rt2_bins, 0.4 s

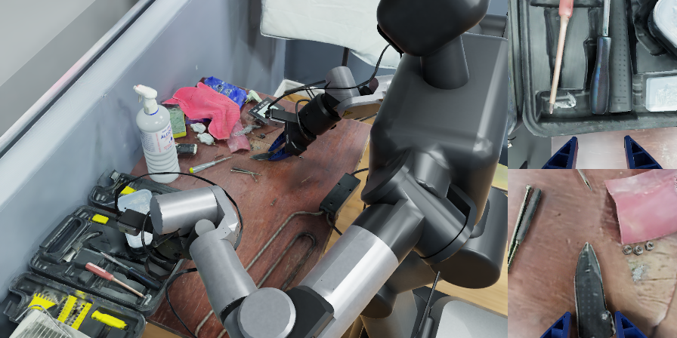R 371 -160 14, 58 24 -78, 39 -92 0, 29. L 431 325 140, 37 2 -93, 5 -100 0, 32. Camera 22 746 1131, 26 -58 -77, -91 -41 0

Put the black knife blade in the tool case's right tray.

0 142 169 162 131 125 142 210 128 128 128 128 128 128 176
